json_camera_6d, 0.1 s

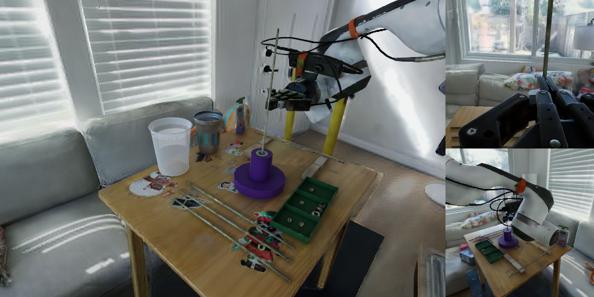R 113 -103 609, -68 31 -67, -73 -37 58, 4. Camera 424, 2 -88 -48
{"arm": {"position": [0.113, -0.103, 0.609], "rotation": [0.067, -0.878, -0.474, -0.730, -0.367, 0.577], "gripper": 0.004}}

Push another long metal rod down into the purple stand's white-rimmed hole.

{"arm": {"position": [0.110, -0.070, 0.626], "rotation": [0.034, -0.874, -0.485, -0.722, -0.357, 0.593], "gripper": 0.000}}
